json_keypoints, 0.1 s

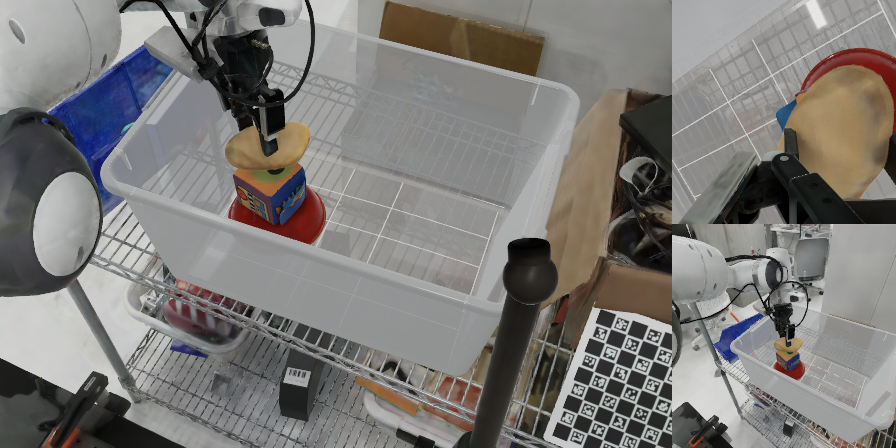R 710 101 199, -21 -24 -95, 39 87 -30, 56. Camera 158 -296 907, 53 27 -80, 45 -89 0
{"arm": {"points": [734.5, 129.2, 312.6, 694.9, 67.4, 210.3, 724.3, 134.0, 187.2]}}

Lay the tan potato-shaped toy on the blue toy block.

{"arm": {"points": [738.2, 133.1, 305.8, 705.9, 88.0, 197.8, 720.5, 120.9, 186.3]}}
